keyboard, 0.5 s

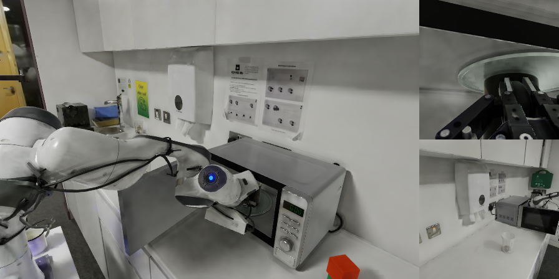R 138 491 718, 37 65 66, -87 0 49, 19. Camera 577, 1 32 95, 100 -2 0

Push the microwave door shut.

> a2 f2 s2 z29
